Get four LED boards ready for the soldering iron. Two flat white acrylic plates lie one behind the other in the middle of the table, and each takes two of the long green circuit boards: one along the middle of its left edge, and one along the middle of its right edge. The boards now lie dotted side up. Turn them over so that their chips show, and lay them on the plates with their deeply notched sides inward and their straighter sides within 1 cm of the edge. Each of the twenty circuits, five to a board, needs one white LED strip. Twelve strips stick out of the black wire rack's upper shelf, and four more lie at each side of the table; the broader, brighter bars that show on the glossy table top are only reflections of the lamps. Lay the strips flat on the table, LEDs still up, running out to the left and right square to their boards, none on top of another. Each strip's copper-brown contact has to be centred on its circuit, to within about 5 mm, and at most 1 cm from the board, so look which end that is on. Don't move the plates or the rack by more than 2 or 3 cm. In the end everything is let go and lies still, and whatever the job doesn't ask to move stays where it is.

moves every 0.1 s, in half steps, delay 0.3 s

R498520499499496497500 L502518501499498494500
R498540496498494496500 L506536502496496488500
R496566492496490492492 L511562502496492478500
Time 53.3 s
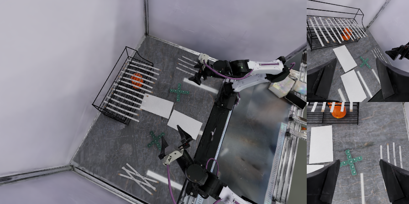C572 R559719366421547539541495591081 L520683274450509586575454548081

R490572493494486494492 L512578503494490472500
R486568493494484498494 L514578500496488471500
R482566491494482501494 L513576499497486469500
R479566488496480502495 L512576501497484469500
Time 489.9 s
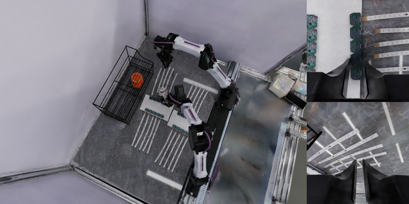C572 R525773406487599494582514555011 L518781341429565528538501593023

R492518454475560483505
R495520453476560482505
R493518452476560482506
R495522453476558482500
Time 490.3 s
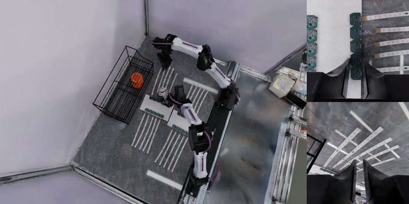C572 R523775402490599489595513530013 L518781341429564529539502592023

R502524458478546483500
R506528458479540481500
R504524462481538485500
R501522462483540486500
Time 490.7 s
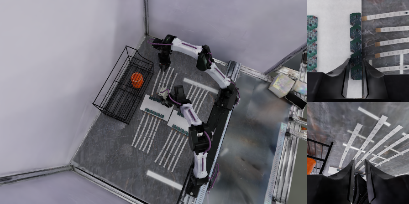C572 R520775399490598485599511503019 L518781340430565529540502592023

R501522462483538486500
R496508466485534490500
R493496474489524495500
R498494477492516494500
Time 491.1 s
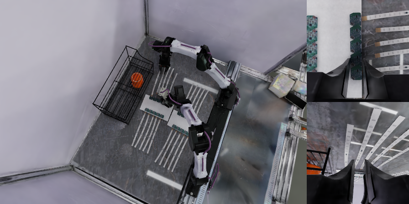C572 R521779396493598480599504484019 L518781340430565529540502592023

R504494479493510496500
R506494480493506496500
R509494479493502496500
R509492479493502496500
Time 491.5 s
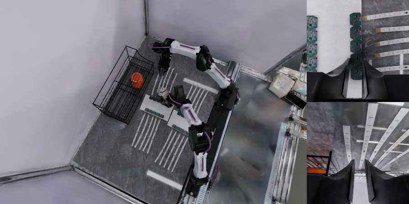C572 R519780395492597478596502473019 L518781340430565529540502592023

R509492482495500497500
R510492485
R507488490
R504484498
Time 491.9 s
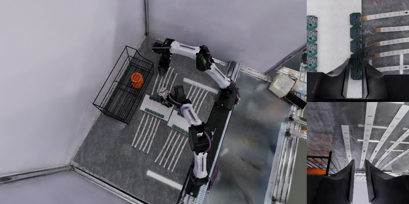C572 R519781394492597477596501472019 L518781340430565529540501592023

R499486502
R499494502
hold
hold
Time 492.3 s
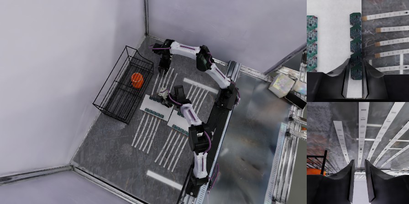C572 R520780392493597475596500472019 L518781340430565529540502592023

R499504502
R499502502
R498502503
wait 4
R499504502
R502506501
R502506501
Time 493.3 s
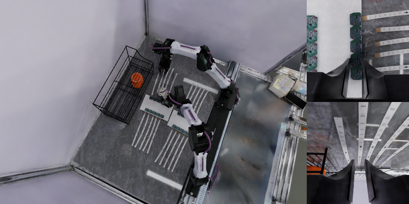C572 R520779392493597475596500472019 L518781340430565529540502592023

R502506501
R504518501
R504528501
R506534502499502497500 L498502499
R507536500
R506534502 L497502501
R505534503 L497502501
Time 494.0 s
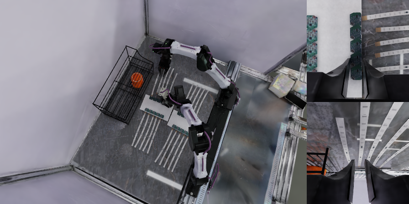C572 R520780392493597476596500472019 L518781340430565529540502592023

R502530504 L496502499
R502528504 L496502499
R503530502 L494502501
R506528502 L494504501
